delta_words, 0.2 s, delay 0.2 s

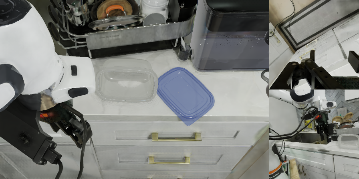R -135 638 260, 10 99 -9, -81 14 57, 64. Camera 782, 0 87 50, 100 0 0

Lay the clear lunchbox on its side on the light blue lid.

R right 30 up 1 away 30 tipaway 15 cw 12 tipleft 7 close 14
